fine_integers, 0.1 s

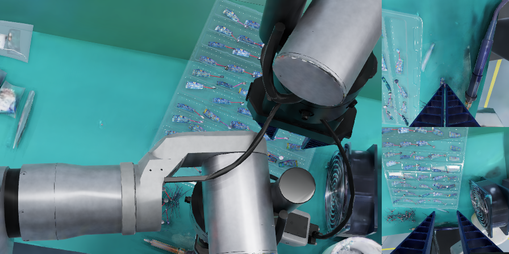R 372 -130 135, 0 -1 -100, -29 -96 0, 40. L 271 -39 16, 0 0 -100, -99 17 0, 5. Camera 159 -9 881, 29 1 -96, 2 -100 0
37167,-13039,13469,31028,-4551,67,3958,27060,-3934,1622,-20207,24050,23,496

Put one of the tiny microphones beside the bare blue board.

37163,-13031,13480,31033,-4547,65,3994,27270,-4004,1656,-20184,24052,-27,0
